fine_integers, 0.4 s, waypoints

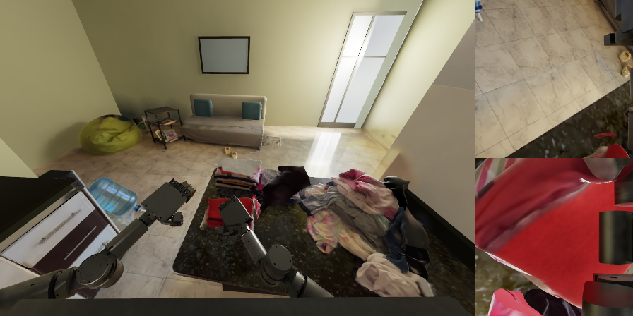R 476 17 97, 35 -10 -93, -94 -4 -35, 0, tips -62 -90 110, -61 -97 122, -32 -98 103, -6 -90 63. L 455 228 211, 28 11 -95, 96 -9 27, 45, tips -58 83 128, -63 132 123, -41 159 128, -11 105 33. Base. Camera 50 1 718, 83 -1 -56, -1 -100 0
47614,1713,9725,-20907,20417,-4861,0,-6214,-8974,10963,-6096,-9743,12197,-3227,-9831,10336,-554,-8977,6348,45509,22778,21070,22011,20346,4312,4459,-5800,8298,12836,-6319,13227,12329,-4121,15891,12837,-1101,10503,3287,0,0,0

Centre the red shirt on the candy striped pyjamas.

46857,1794,7666,-20974,20449,-4854,0,-6214,-8974,10963,-6114,-9787,12241,-3226,-9828,10333,-549,-8989,6392,45508,22775,21071,22005,20333,4288,4537,-5797,8335,12802,-6287,13148,12294,-4088,15816,12821,-1095,10503,3308,4,0,-2
